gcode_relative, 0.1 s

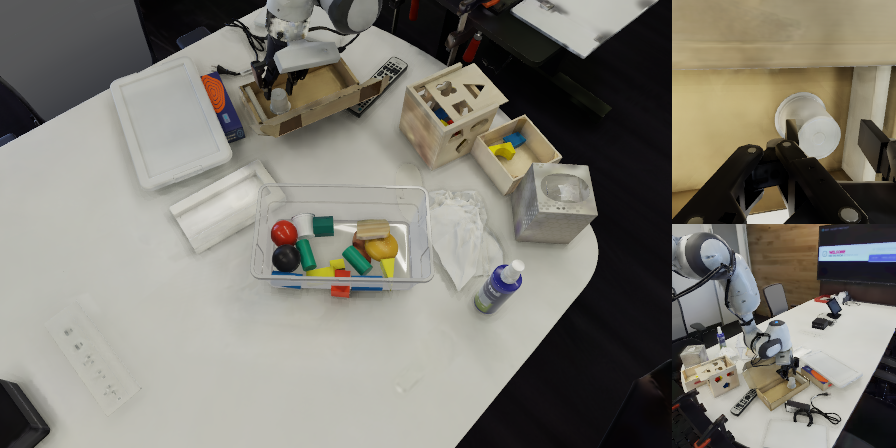R 625 -86 61, 22 -3 -98, 95 -24 22, 50. Camera 1058 588 941, -31 -34 -89, -74 67 0

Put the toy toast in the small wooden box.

G91 G1 X1.5 Y5.1 Z25.8 A0.3 B0.7 C-0.9 S50.2
